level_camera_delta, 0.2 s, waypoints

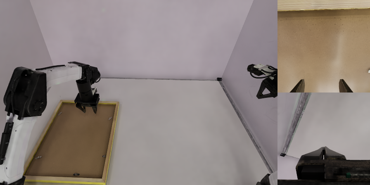R 479 431 489, -17 95 28, -87 -1 -49, 0. L -237 631 586, -1 100 -1, 100 1 -7, 52. Camera 688, 1 65 76, 100 -1 0

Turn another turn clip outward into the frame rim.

R500500500 L548498491500495500501
